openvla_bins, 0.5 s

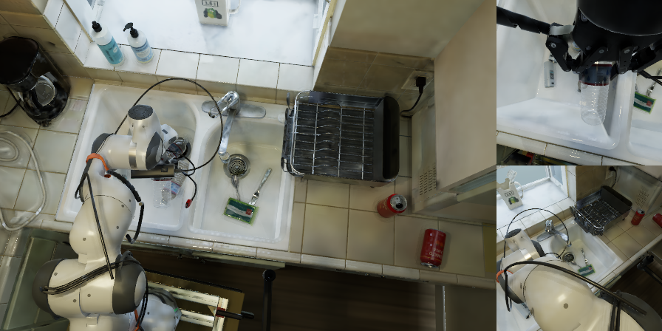R -308 37 1292, -4 54 84, 100 -1 5, 63. Camera 1289, 0 -29 -96

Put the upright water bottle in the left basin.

96 137 176 112 129 125 182
